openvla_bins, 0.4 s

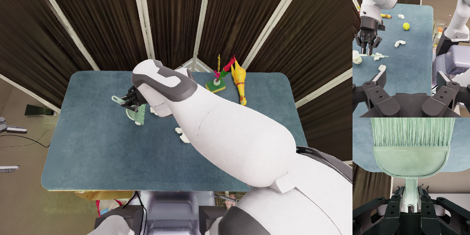R -224 -70 691, -84 18 52, -3 93 -37, 21. L -398 80 404, 70 17 69, 13 92 -36, 85. Camera 849, 1 -37 -93

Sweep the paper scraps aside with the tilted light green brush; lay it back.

82 130 137 128 128 128 0 128 128 128 128 128 128 255
